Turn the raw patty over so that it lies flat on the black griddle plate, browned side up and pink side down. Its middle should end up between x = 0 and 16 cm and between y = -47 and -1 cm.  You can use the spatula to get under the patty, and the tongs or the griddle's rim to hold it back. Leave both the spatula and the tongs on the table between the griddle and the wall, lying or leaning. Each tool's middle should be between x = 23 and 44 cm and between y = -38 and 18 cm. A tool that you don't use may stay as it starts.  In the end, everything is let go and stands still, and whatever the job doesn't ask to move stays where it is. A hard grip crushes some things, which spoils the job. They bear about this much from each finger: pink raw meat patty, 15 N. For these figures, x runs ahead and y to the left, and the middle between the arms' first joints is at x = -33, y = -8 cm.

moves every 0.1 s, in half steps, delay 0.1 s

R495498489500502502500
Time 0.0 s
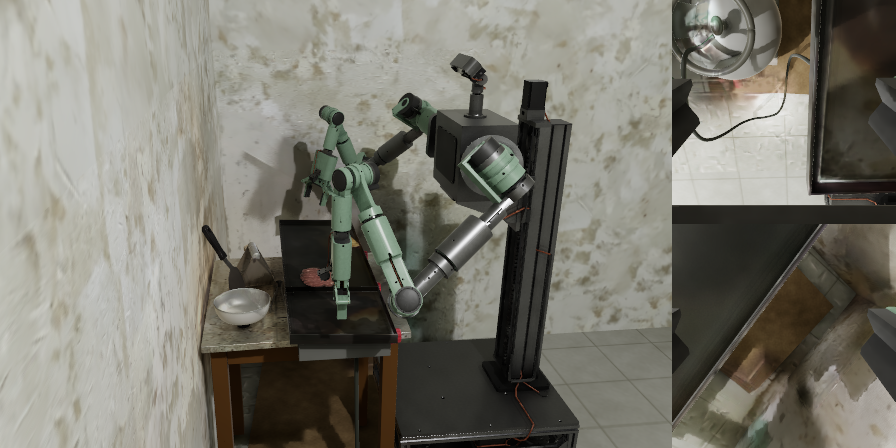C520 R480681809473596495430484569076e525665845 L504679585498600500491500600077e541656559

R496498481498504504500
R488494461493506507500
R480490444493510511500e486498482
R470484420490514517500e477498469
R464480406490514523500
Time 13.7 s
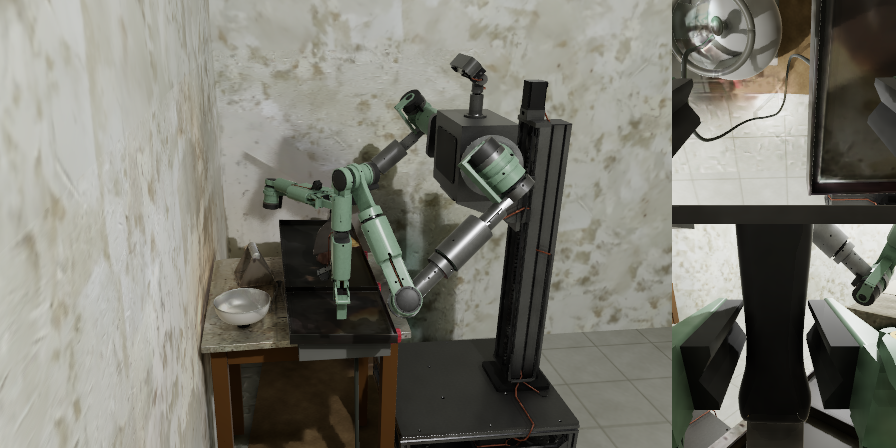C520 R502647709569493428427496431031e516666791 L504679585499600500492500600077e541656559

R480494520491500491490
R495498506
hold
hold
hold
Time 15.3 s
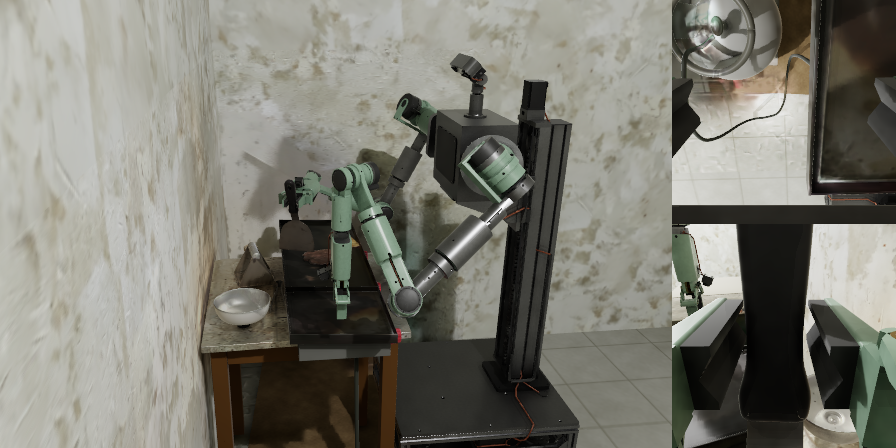C520 R463643691470500405405502530031e550683788 L504679585499600500492500600077e541656559

R409496468508572499490e564498428
R408502474510570499490e557484414
R410506478510568499490
R401522484506562499490
R397532487508558503490e460474462
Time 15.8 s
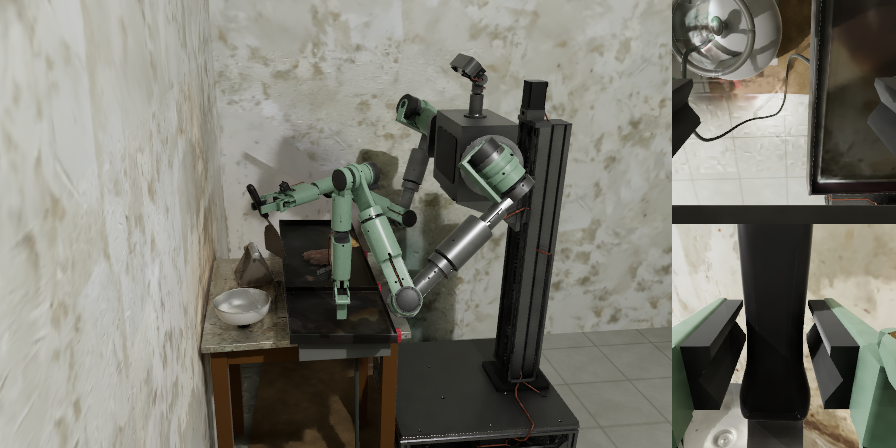C520 R435647684416508446446503584031e561679767 L504679585499600500492500600077e541656559

R394550497508550503490e432474479
R385560502508548505490
R397574503507538507490e427462470
R416578497505528507490e434462475
R446574494506514505490
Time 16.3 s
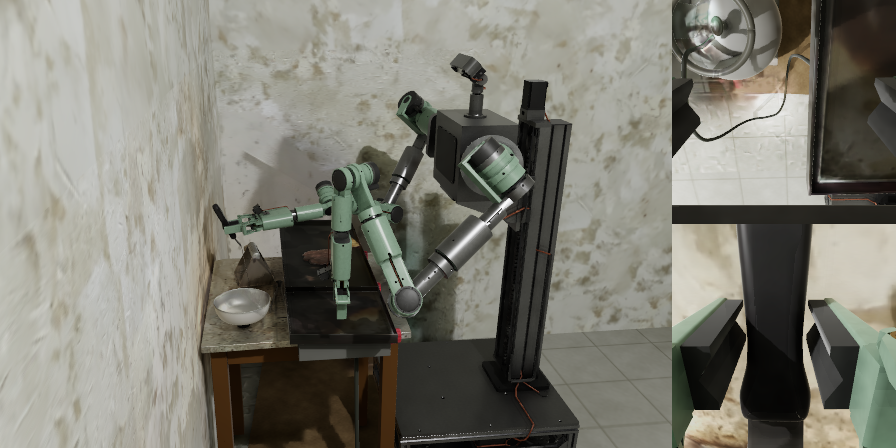C520 R413664684403508475475502597031e549673761 L504679585499600500492500600077e541656559

R468568497
R480552498e459498524
R486536499e457498528
R492518499
R496508502
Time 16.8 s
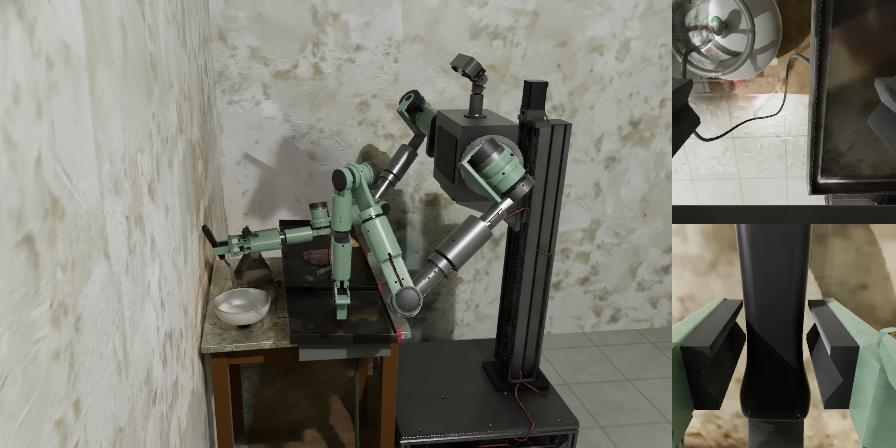C520 R407677683403507477477500597031e539670763 L504679585499600500492500600077e541656559

hold
Re489500509
Re489500509
hold
hold
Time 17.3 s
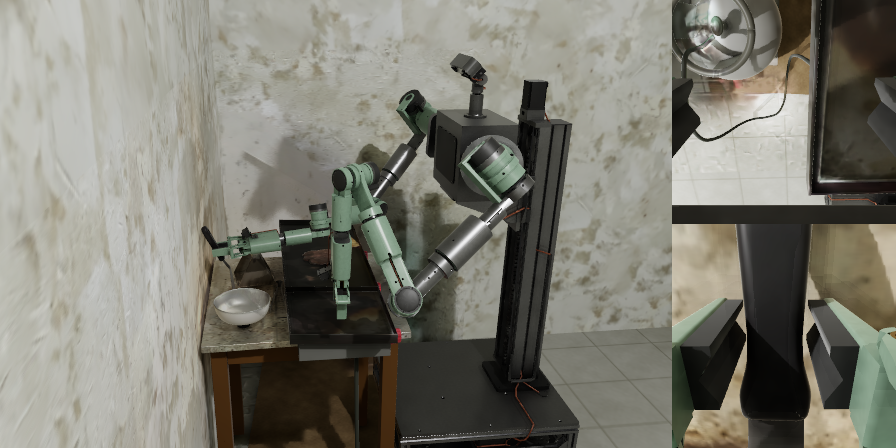C520 R407677683403507477477499597031e538670764 L504679585499600500492500600077e541656559

R500500498500500500516
R500500500500500500516
R500500500500500500515
R500502500500500500506
hold
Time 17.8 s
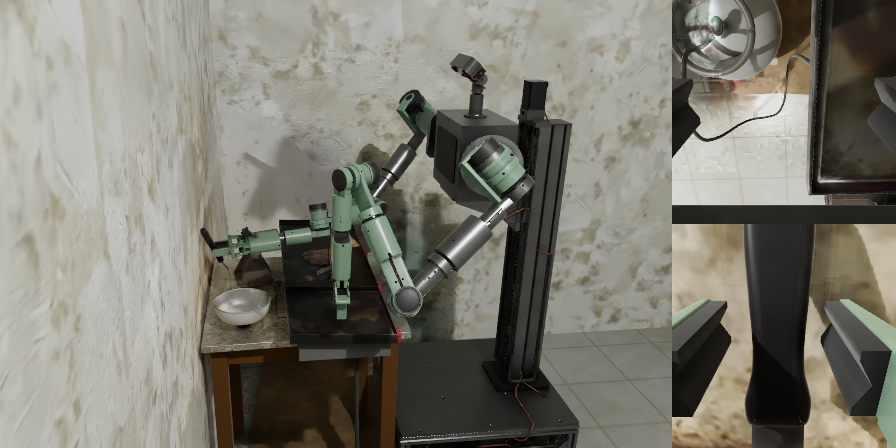C520 R407676683403507476476499597045e538670764 L504679585499600500492500600077e541656559

hold
hold
R520494504500500500530
R537488508500500500530
R571478516498500498522
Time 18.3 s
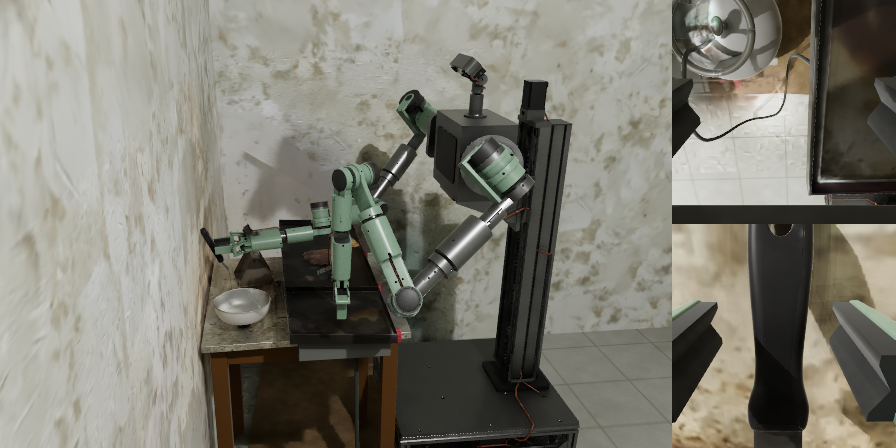C520 R410674684403506477476498597070e540672766 L504679585499600500492500600077e541656559

R598474524498500498505e545546551
R579478518e514534554
R551494513
R523494507
R506500503e495502508
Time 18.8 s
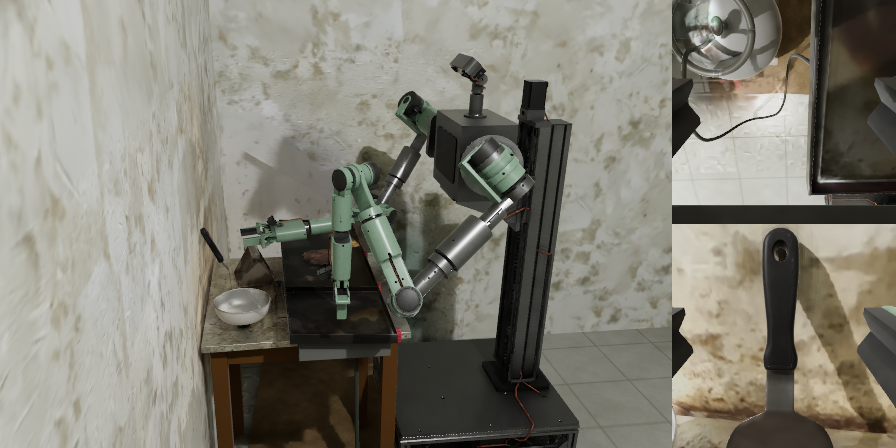C520 R428669688403507476476500597075e547679773 L504679585499600500492500600077e541656559

Re491500505
hold
hold
hold
hold
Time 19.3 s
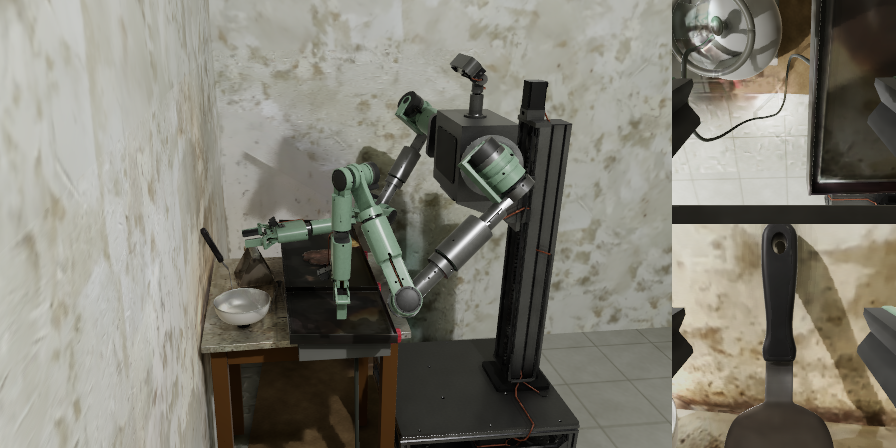C520 R428670688403507477476500597075e547680774 L504679585499600500492500600077e541656559

hold
hold
hold
hold
hold
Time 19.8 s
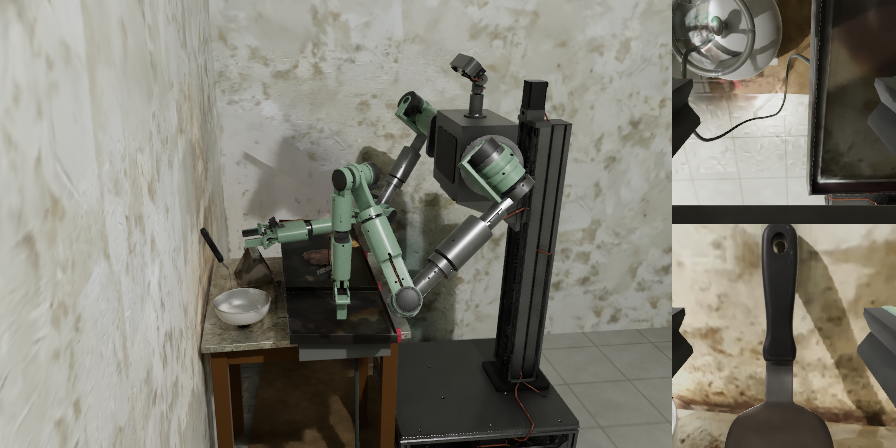C520 R428670688403507477476500597075e547680774 L504679585499600500492500600077e541656559

hold
hold
hold
hold
hold
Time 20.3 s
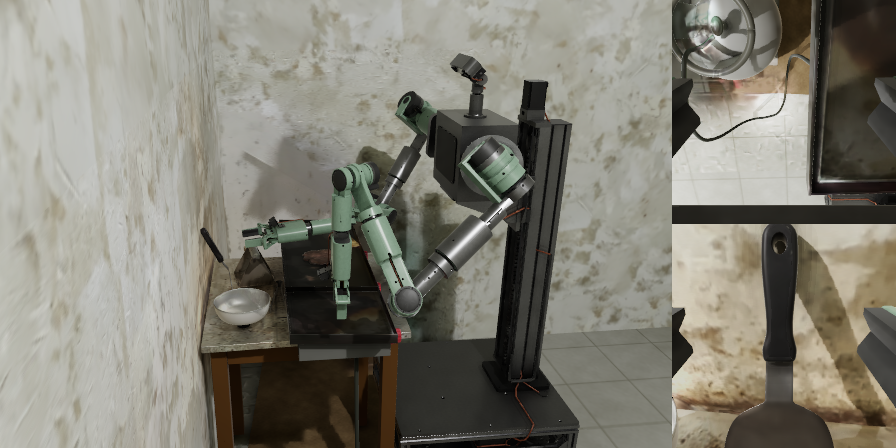C520 R428670688403507477476500597075e547680774 L504679585499600500492500600077e541656559

done
